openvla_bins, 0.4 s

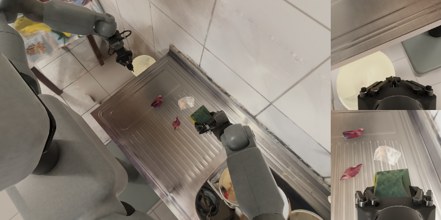R 168 38 936, -21 -17 96, 83 -55 8, 77. L -177 -212 1123, 33 57 75, -89 44 5, 4. Camera 949, 0 -32 -95

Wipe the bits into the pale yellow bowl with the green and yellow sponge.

119 129 143 128 129 133 171 128 128 128 128 128 128 0
